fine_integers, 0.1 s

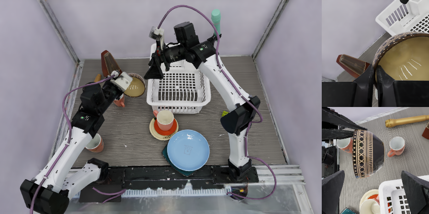R 350 72 354, 3 94 -33, 96 -12 -27, 89. L 328 182 325, 89 -45 -11, -44 -74 -52, 6. Camera -176 16 958, 50 1 -87, -1 -100 -2
34991,7221,35450,-16298,-11799,-8695,8900,32789,18162,32536,-20095,11177,-20676,594

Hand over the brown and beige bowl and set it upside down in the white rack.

34366,7567,36696,-15670,-12093,-8954,8900,32835,18055,35079,-18940,10810,-21794,0
